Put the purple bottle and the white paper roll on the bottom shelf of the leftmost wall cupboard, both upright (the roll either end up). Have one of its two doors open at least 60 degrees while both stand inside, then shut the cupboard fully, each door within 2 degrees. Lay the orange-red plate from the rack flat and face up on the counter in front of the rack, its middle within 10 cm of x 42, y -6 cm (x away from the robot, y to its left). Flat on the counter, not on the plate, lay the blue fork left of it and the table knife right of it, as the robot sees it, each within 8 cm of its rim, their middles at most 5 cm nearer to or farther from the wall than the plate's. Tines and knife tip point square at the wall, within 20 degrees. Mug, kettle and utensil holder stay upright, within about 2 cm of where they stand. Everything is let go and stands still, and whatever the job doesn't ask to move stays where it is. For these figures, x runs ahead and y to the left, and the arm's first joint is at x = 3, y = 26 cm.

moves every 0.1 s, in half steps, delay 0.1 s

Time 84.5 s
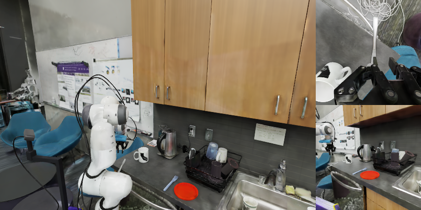C513 R422668559498600502400498508033e434556447

R504490497497502494500
R504494499
R502498500
hold
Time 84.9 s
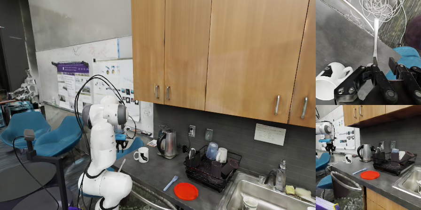C513 R422666559500600500400500509033e434556447

hold
hold
hold
hold
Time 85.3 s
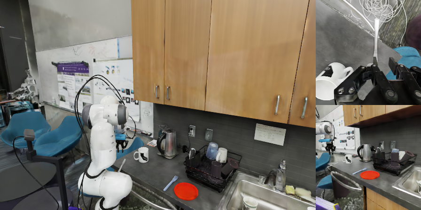C513 R422667558500600500400500509033e434556447

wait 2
R500512500
R502526500
R502556502
R501580504
R501578504
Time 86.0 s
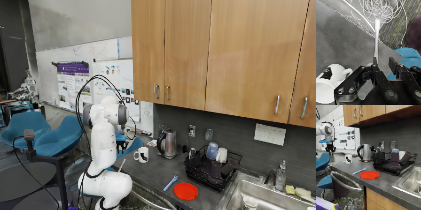C513 R422670558501600499400501509033e435557449

R500586502
R500588502504500501500
R500574502
R500572500
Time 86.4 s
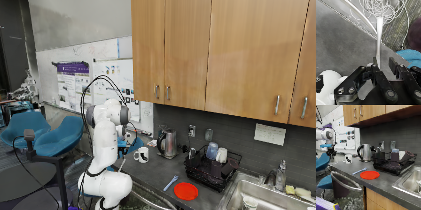C513 R422683559501600498400501508033e436559456

R500564500
R500552500
R500544500
R500538500
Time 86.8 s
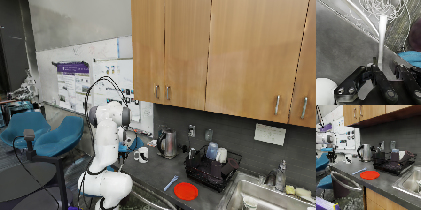C513 R423692559500600498400501508033e436562461

R500528498
R500524498
R500522498
R500516498
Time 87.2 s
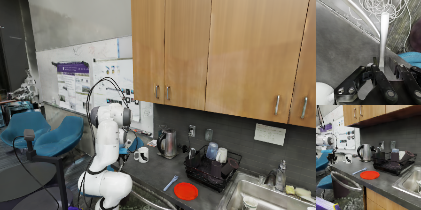C513 R423696559500600498400501508033e437563464

R500514498
R499512496
R499510496
R499510496
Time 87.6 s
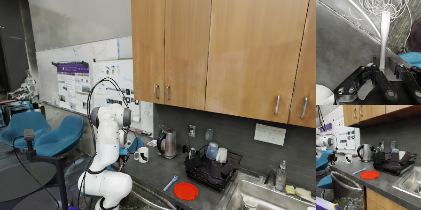C513 R422698559500600498400501508033e437564465

R500512498
R502512498
R501512496
R501512496
R501512496504500501468
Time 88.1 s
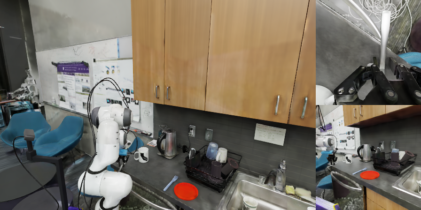C513 R422699559500600498400501508033e437564465

R501512496504500501468
R501512494504500501471
R504514491502500502482
R504512491502500502488
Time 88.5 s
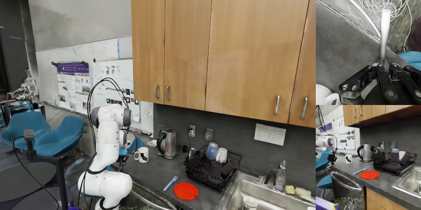C513 R422699560500600499400500508012e437564465

R504512491502500502489
R504512491502500502489
R504512491
R504512491
R504512491
R504512491
R504512491
R504512491
R504512491
R504498491
R504484491
R506456489
R509428484
R520414468500504502490
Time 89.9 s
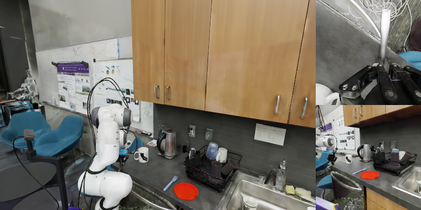C513 R422698560500600500400500508012e437564464

R530410452
R552426419500508502490
R571444391500508502490
R596464362500512502490
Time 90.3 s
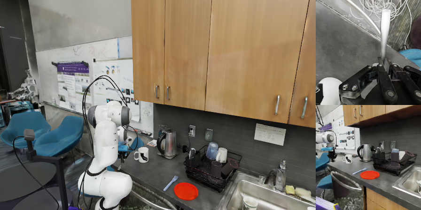C513 R427688556501600500401501512012e436560456

R611474345500514502490
R625480344502514502490
R630482349505516503490
R639484364507516503490
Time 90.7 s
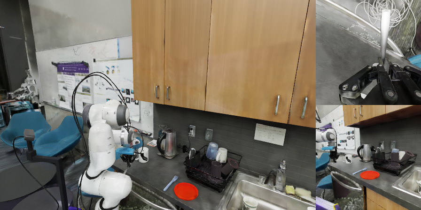C513 R444686537501600497402502520012e437555441

R643486375509514502490
R645486385509514502490
R646488391509514502490
R649490395508514500490
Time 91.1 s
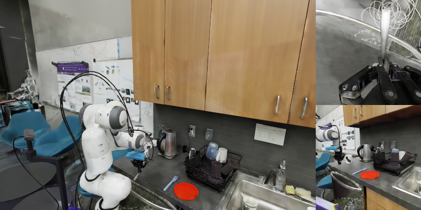C513 R467686519500600497405501530012e437553429

R652492398506512499490
R652492398506512499490
R650494400506512497490
R651494402506512497490
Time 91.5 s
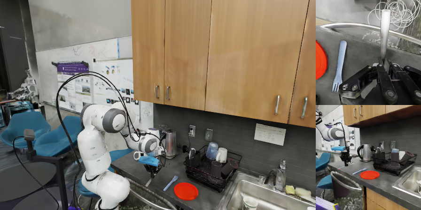C513 R491686504499600498408500540012e438553424

R653494406504512497490
R656494410504512497490
R663496412502512498490
R665500412502512498490
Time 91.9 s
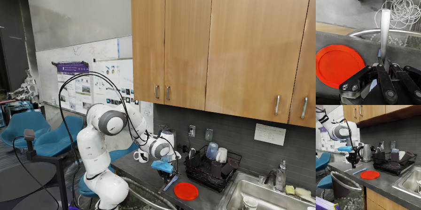C513 R517685487500600500413500549012e442553424

R669502413500510500490
R663504416500510500490
R659504423500512502490
R640508435500510502490
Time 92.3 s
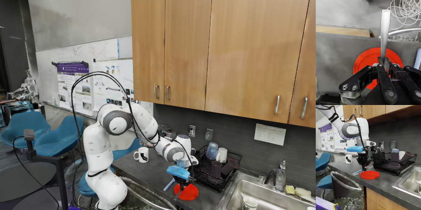C513 R538685473501600499417501555012e449554428

R624510446501508504490
R598520469501504504490
R581526487503502504490
R559538509
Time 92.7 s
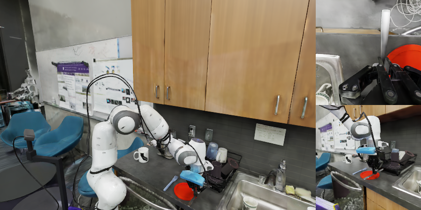C513 R557687464501600498420502561012e460558436

R545548522
R536550528
R532548529
R527538525
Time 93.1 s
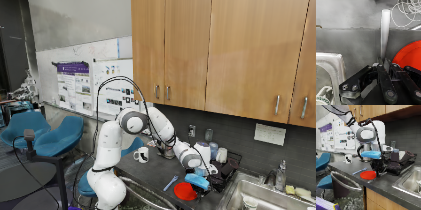C513 R561694466499600497421501561012e467562442

R524530520506498499490
R519518515506498499490
R516510509508498499490
R514504508508498499490
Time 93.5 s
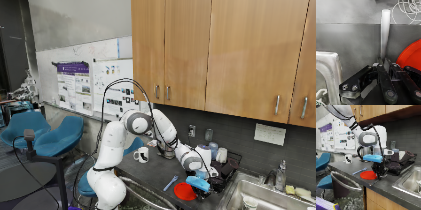C513 R562699468499600497421501561012e470564446

R511502506508498499490
R509502506508498499490
R509502506508498499490
R509502506508498499490
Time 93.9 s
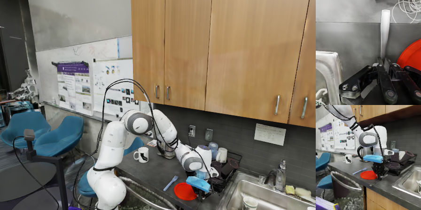C513 R563699468499600497421501561012e471564446

R509502506506498499490
R509500504
R507500503
R503500504
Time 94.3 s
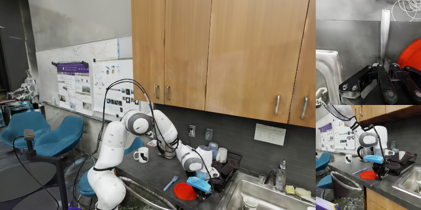C513 R564699468499600499420500561012e471565446

hold
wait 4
R500498500
R500494498
R500494498500500500516
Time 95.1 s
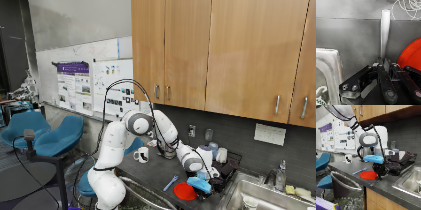C513 R564699469500600500420500560012e471565446

R500494498500500500516
R500494498500500500516
R500494498500500500506
R500480498
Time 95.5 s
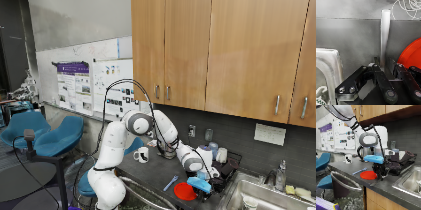C513 R564699469500600500420500560028e471565446

R500468498
R492430500502500500540
R482398501502500500540
R461360507506500497540
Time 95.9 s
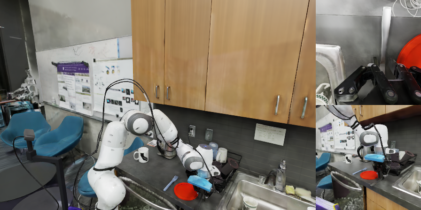C513 R566695470501600501420500560037e469563444

R444336515509502494540
R424326520511502494538
R410330521513504493528
R408350517513504495518
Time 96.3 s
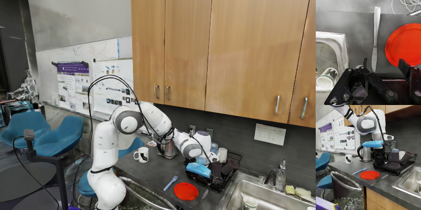C513 R563673474506600506419501559076e458557435

R411370515511504496509
R422398509507504497500
R432420505506502497500
R445448500
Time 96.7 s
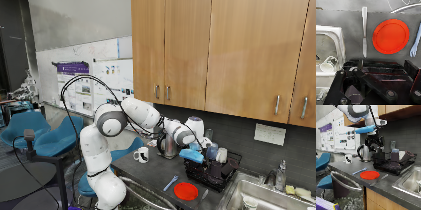C513 R555652477510599513419500559089e445554422

R455466498
R464486495
R470498493496504503500
R476504490496504503500
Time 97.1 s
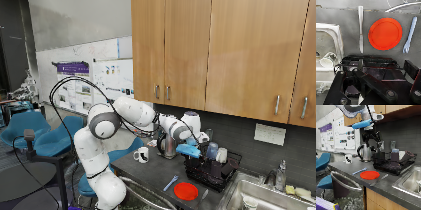C513 R552646479511598516419500559089e439553418

R476506490496504503500
R478504490496504503500
R478502490496504503500
R480502494
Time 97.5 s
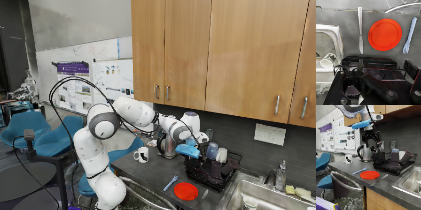C513 R551646478511598515419500559089e439553418

R485500497
R491500498
hold
hold
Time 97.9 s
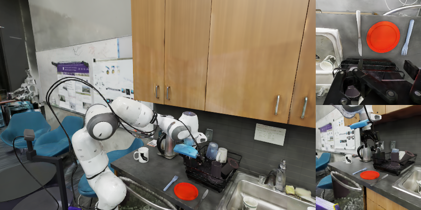C513 R549646478510598514420500560089e438553416

hold
hold
hold
hold
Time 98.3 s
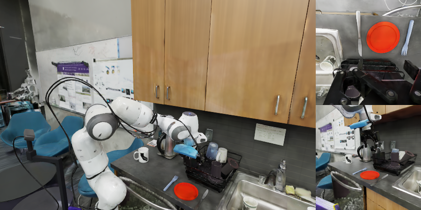C513 R548647477510599514420500560089e438554416

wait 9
R504498501
R504498501
R504496501
hold
hold
hold
hold
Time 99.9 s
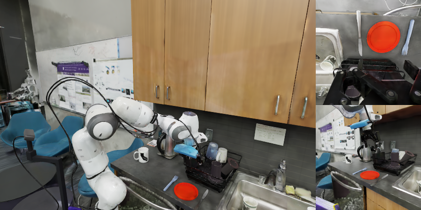C513 R549646478510598514420500560089e438553416

hold
hold
hold
hold
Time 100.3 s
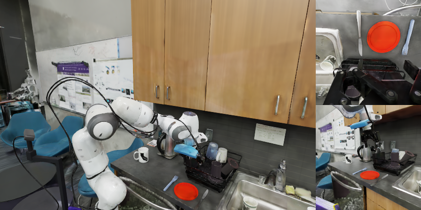C513 R549646478510598514420500560089e438553416

hold
hold
hold
hold
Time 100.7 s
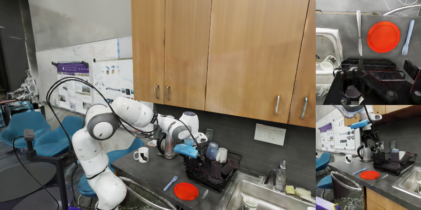C513 R549646477510599514420500560089e438553416

hold
hold
hold
hold
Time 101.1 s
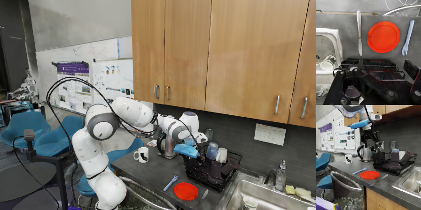C513 R549646477510599514420500560089e438553416

done
